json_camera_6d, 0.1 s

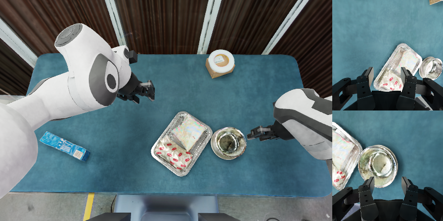R 336 98 713, -34 35 87, 94 12 32, 50. L -78 -42 672, 36 34 87, 93 -14 -34, 50. Camera 834, -1 -37 -93
{"right": {"position": [0.336, 0.098, 0.713], "rotation": [-0.010, -0.928, 0.372, 0.939, 0.119, 0.322], "gripper": 0.050}, "left": {"position": [-0.078, -0.042, 0.672], "rotation": [-0.009, -0.929, 0.370, 0.931, -0.143, -0.335], "gripper": 0.050}}

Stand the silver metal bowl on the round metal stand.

{"done": true}
